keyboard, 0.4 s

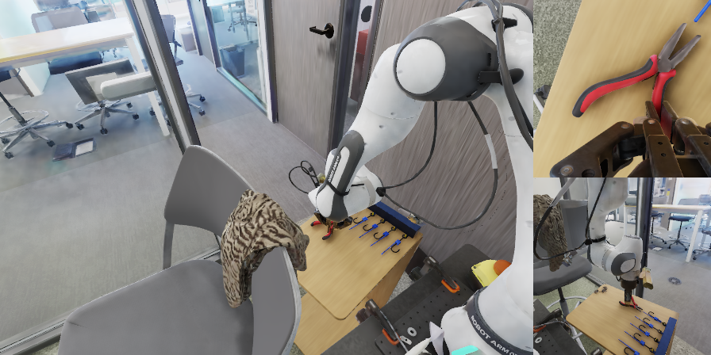R 162 789 569, -4 100 -2, 90 2 -44, 10. Camera 840, -6 67 74, 100 9 0

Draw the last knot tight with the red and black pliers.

> d14 f1 w7 x10
